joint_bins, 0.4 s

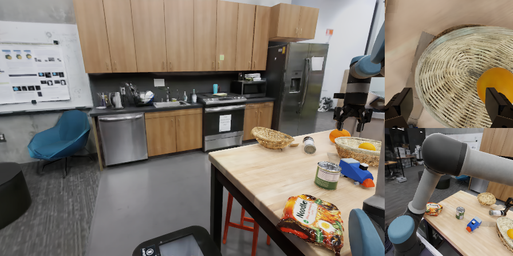R joints -239 -65 75 -90 -91 -22, 434 -468 135, -10 13 -99, -60 -80 -5, 68. Camera 76 510 399, 84 -45 -30, -48 -88 -2

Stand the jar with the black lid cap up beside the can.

151 164 84 170 136 191 203
